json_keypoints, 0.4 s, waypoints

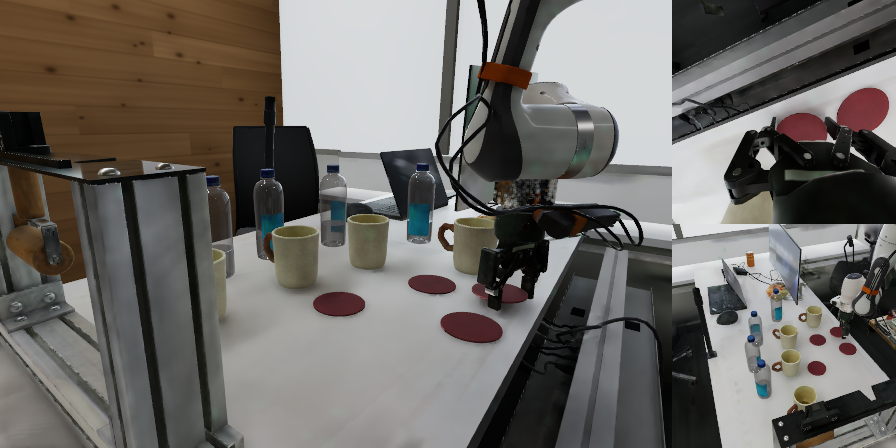R 299 -241 10, -1 2 -100, 38 93 1, 85. Camera 169 416 303, 59 -77 -25, -79 -61 0
{"arm": {"points": [301.1, -243.2, 129.5, 279.7, -289.7, 9.0, 319.3, -192.8, 10.0]}}

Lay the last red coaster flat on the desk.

{"arm": {"points": [304.1, -247.6, 126.6, 286.0, -291.4, 6.6, 321.8, -203.8, 6.6]}}
